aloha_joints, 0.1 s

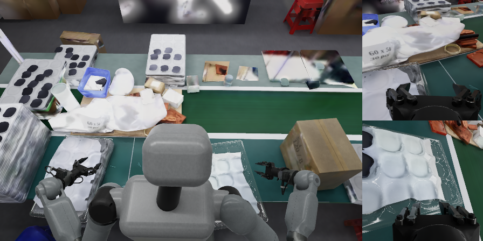R joints 73 -46 -100 98 1 32 -74, 305 -467 126, 48 48 -74, 86 -9 50, 41. L joints 96 -68 -88 -115 -6 30 71, 301 447 190, 75 -31 -58, -38 -93 1, 89. Camera -187 -49 1340, 55 1 -83, 2 -100 0
[1.682, -1.179, -1.534, -2.009, -0.111, 0.520, 1.239, 1.00, 1.279, -0.804, -1.737, 1.711, 0.011, 0.556, -1.293, 0.45]

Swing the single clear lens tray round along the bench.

[1.682, -1.179, -1.534, -2.009, -0.111, 0.520, 1.239, 1.00, 1.228, -0.672, -1.804, 1.688, -0.129, 0.764, -1.195, 0.45]
